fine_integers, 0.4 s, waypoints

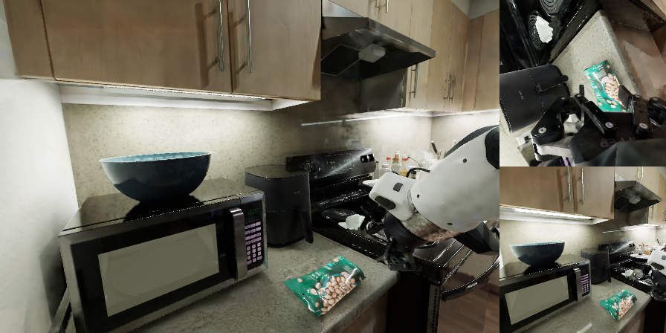R 376 -41 178, 57 -41 -71, -56 44 -70, 60. Camera 176 458 446, 81 -57 -14, -58 -82 -4
37639,-4131,17790,-11586,23417,-9478,6008

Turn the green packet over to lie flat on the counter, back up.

40833,-2052,12052,-11657,22229,-10611,6012
